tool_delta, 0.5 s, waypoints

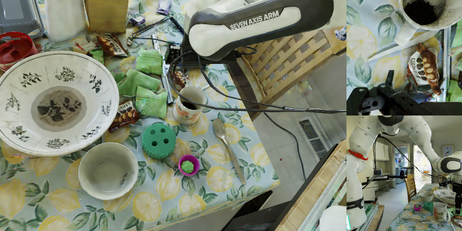R 149 632 488, 1 100 -1, -99 0 -14, 83. Camera 720, 15 88 46, 99 -17 0

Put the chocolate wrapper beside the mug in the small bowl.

R487502520500499502500
